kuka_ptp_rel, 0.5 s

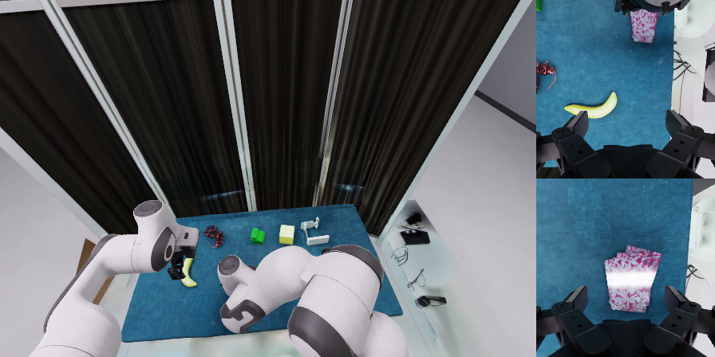R joints 13 6 35 -152 -8 157 100, 274 70 80, 0 0 -100, -100 0 0, 85. L joints -1 -40 0 -153 0 112 45, 330 246 312, -1 -1 -100, -100 2 1, 85. Camera -46 -65 1108, 70 -1 -71, -4 -100 -4

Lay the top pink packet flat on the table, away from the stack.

R: PTP_REL {A1 2.17, A2 3.50, A3 -1.99, A4 1.65, A5 -5.19, A6 1.09, A7 4.88}
